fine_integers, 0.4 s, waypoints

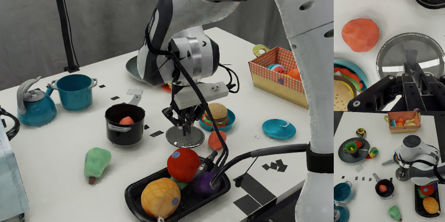R 577 -155 45, -3 -3 -100, 20 98 -3, 11. Camera -101 368 698, 68 -46 -57, -56 -83 0
57735,-15473,4498,-3149,-31004,503,1149

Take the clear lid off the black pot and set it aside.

58844,-15417,2612,-3155,-31227,-10,54
